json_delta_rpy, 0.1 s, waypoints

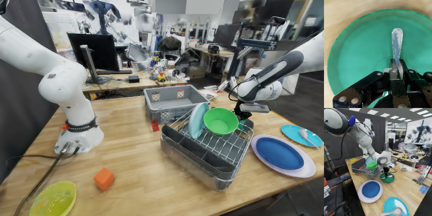R 669 -58 16, -1 1 -100, 36 93 0, 8. Camera 187 577 536, 80 -24 -55, -27 -96 2

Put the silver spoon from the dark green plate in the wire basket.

{"arm": {"position": {"x": -0.5, "y": 0.5, "z": 68.7}, "rotation": {"roll": -0.1, "pitch": 0.1, "yaw": 0.2}, "grip": 0.00}}
